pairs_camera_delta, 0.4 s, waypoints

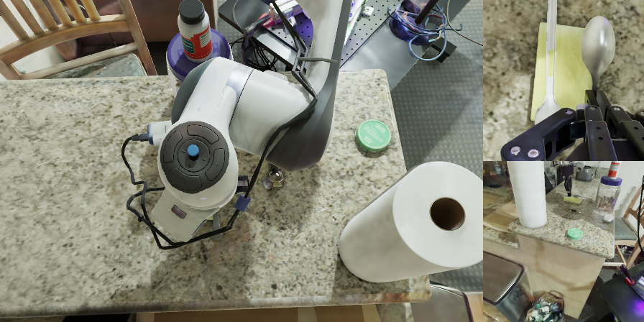R -52 60 706, -2 19 98, 99 -12 5, 6. Camera 733, 0 -36 -93

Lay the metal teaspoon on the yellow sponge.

position x=-11 y=+2 z=+3 rotation rx=+0.3 ry=+0.6 rz=+0.1 grip=-5
